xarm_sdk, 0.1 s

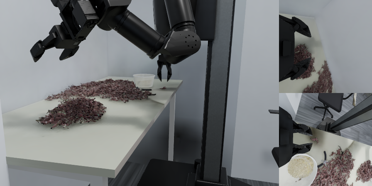R 116 -367 52, -10 49 -87, 98 20 -1, 33. L 379 447 226, 75 -30 -59, -38 -93 0, 92. Camera -164 1203 304, 26 -94 -21, -96 -27 1
right.set_servo_cartesian([115.8, -366.8, 51.8, -179.6, -30.0, 101.2])
right.set_gripper_position(302)
left.set_servo_cartesian([378.6, 446.7, 226.4, -179.7, -53.7, -22.4])
left.set_gripper_position(850)

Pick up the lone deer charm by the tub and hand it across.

right.set_servo_cartesian([115.1, -357.3, 32.1, -179.5, -29.9, 101.2])
right.set_gripper_position(295)
